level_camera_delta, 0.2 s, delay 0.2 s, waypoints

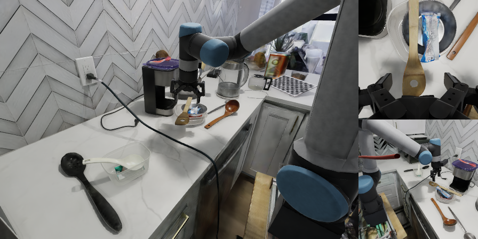R 45 323 698, 2 99 16, 98 1 -18, 85. Camera 472, 2 52 86, 100 -3 0

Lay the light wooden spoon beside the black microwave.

R500506499499499499500
